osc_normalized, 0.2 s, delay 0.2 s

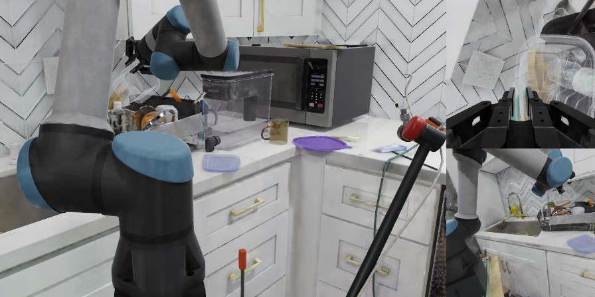R 746 47 293, 73 49 -48, -10 -61 -78, 14. Camera -628 5 410, 95 -17 -27, -17 -98 0

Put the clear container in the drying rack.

[0.022, 0.036, -0.049, -0.022, -0.025, 0.015, 1.00]
